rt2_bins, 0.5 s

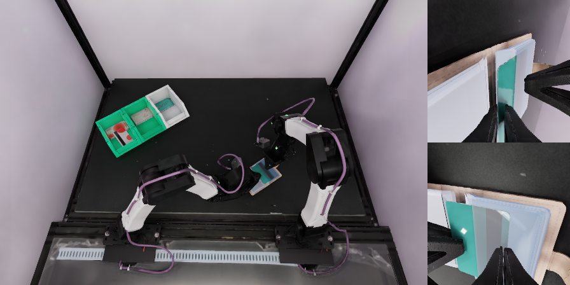R 270 -202 25, -23 26 -94, 57 -75 -35, 0. L 232 -159 16, 48 -70 -53, 29 -44 85, 5. Camera -171 -12 956, 51 3 -86, 2 -100 -2

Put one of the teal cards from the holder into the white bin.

0 128 128 128 128 128 128 255 124 136 131 111 117 127 255
